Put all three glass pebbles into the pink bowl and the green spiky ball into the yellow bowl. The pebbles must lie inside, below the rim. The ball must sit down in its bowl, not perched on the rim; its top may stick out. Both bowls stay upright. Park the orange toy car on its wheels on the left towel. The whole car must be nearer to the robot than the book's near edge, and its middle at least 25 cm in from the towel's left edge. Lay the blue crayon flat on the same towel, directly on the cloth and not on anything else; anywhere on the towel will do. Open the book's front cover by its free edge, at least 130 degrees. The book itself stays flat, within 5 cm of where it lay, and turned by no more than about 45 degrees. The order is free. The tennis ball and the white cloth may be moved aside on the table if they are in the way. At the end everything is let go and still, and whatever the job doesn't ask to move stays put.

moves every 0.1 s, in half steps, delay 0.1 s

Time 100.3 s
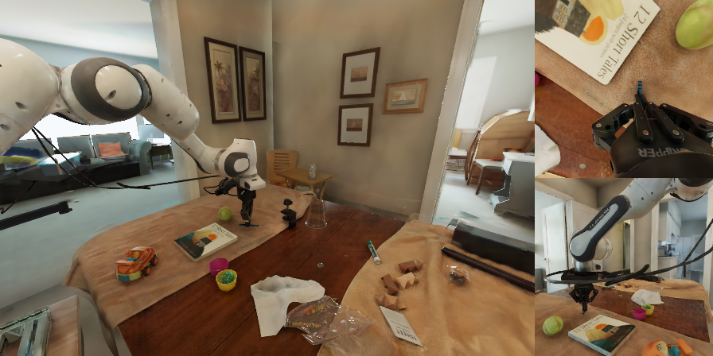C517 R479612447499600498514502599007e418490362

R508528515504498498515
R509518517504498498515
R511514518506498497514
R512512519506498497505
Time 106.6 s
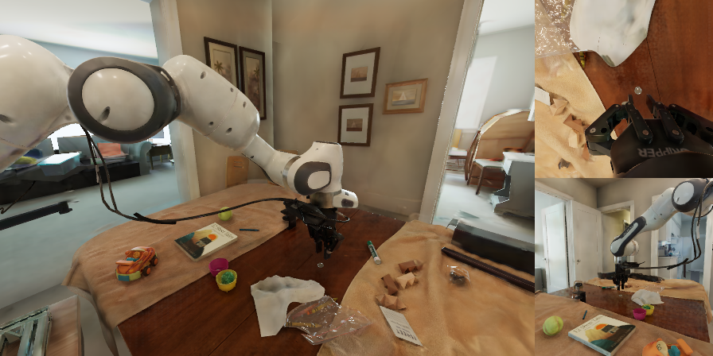C517 R543608393502600499452502588033e445496339

R489496503502492507500
R492494500500494506500
R491494498500494506500
R494494497502496504500
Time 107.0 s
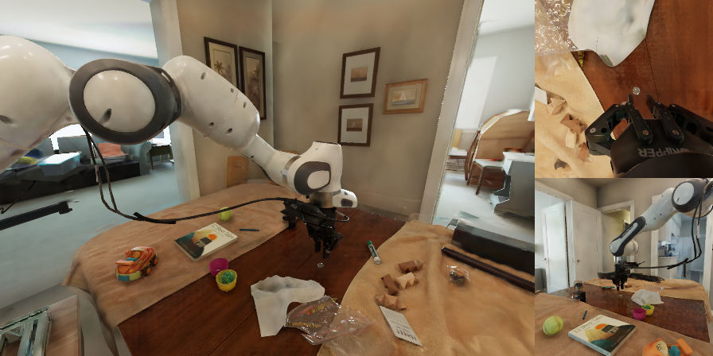C517 R542608394501600499450501587033e445496339

R496496499
R496498499
hold
hold
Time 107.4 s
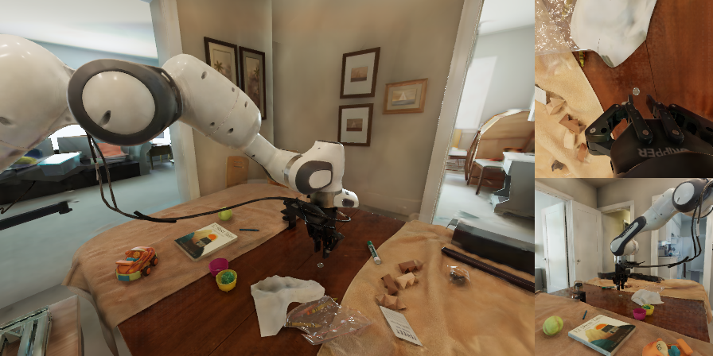C517 R542608394500600500449500586033e445496338

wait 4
R499504499
R499510499
R500516497
R500522497
R501528499
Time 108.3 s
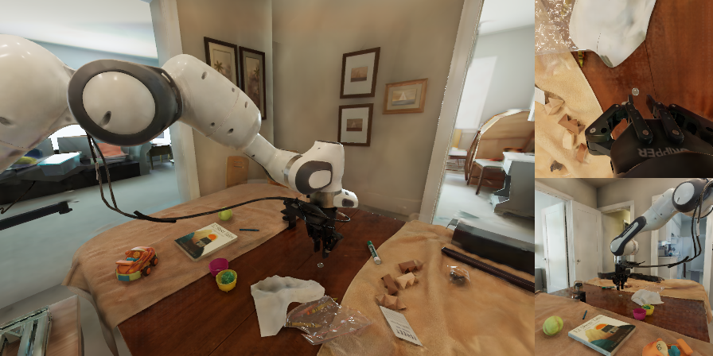C517 R541608394500600500449500586033e445496338

R501530499
R504530501
R507530501
R510528504
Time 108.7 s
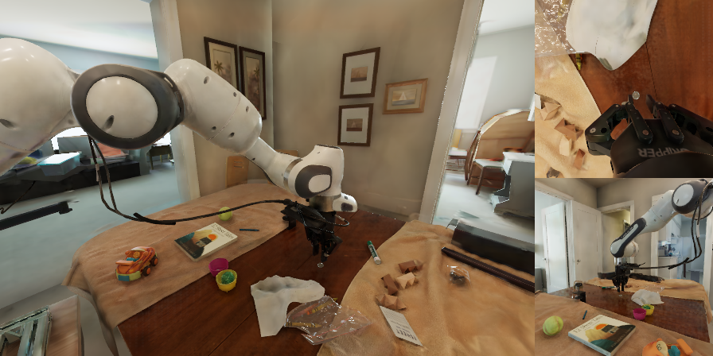C517 R540611393498600499449500586033e446498338

R513528504
R514528505
R516530506
R517530508
